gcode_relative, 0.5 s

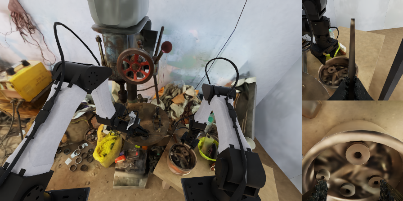R 318 -339 160, 0 0 -100, -74 -67 0, 53. L 275 -42 397, -24 -94 -24, -97 25 0, 7. Camera -63 -8 915, 75 -11 -65, -9 -99 6

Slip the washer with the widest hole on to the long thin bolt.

T1 G91 G1 X0.2 Y-0.3 Z-4.7 A0.0 B0.0 C0.5 S53.6
T2 G91 G1 X-1.2 Y0.5 Z-0.4 A0.1 B0.3 C0.0 S0.1
